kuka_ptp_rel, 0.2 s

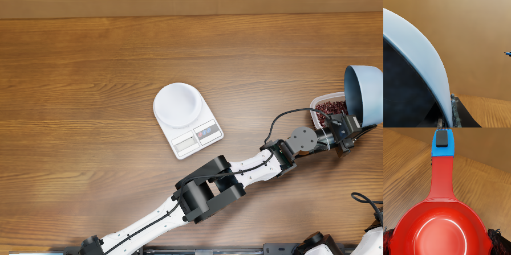R joints -59 49 29 -17 0 1, 150 -508 185, 41 -72 -56, -87 -50 1, 64. L joints -62 163 121 56 15 -7, 301 -410 164, 22 -95 24, -98 -21 6, 4. Camera 40 11 904, 34 1 -94, -1 -100 -2

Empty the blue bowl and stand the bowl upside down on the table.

R: GRIP(23.7)
L: PTP_REL {A1 0.17, A2 -0.84, A3 -0.84, A4 0.06, A5 0.35, A6 -0.70}
L: GRIP(0.0)
